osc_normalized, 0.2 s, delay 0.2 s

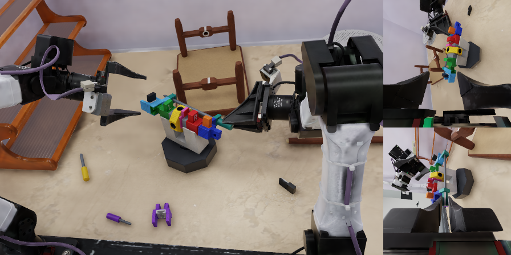R 309 -111 108, 18 98 -11, 32 -16 -93, 15. L 304 86 195, 15 -91 -39, -65 21 -73, 77. Camera -250 -196 701, 65 21 -73, 14 -98 -16

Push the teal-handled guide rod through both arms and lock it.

[-0.004, -0.009, -0.012, 0.061, 0.170, 0.006, 1.00, 0.000, 0.000, 0.000, 0.000, 0.000, 0.000, -0.74]
